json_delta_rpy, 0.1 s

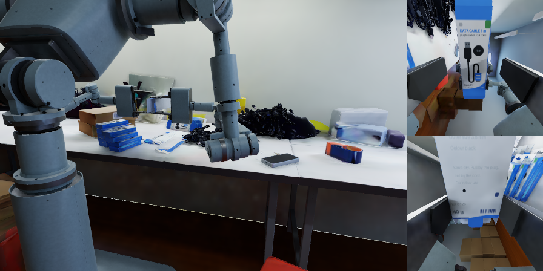R 355 -30 224, 0 100 0, -1 0 -100, 62. L 419 23 225, 2 -100 -1, -1 -1 100, 88. Camera -647 -542 382, 93 26 -26, 27 -96 0

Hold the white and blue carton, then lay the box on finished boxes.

{"right": {"grip": 0.64}, "left": {"position": {"x": 0.1, "y": -3.8, "z": -0.5}}}
